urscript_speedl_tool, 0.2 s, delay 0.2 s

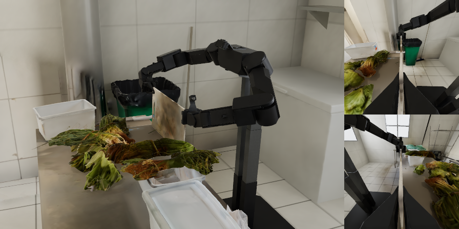R -104 605 2048, 39 14 -91, -92 -4 -40, 7. L 61 602 1664, -39 12 91, 92 5 39, 7. Camera 833, 0 34 94, 100 0 0

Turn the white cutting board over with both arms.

speedl(in_tool([0.002, 0.002, -0.001, 0.02, 0.03, 0.03]), a=5) # right
rq_move(205) # right
speedl(in_tool([-0.008, -0.002, -0.002, -0.03, 0.03, -0.07]), a=5) # left
rq_move(203) # left
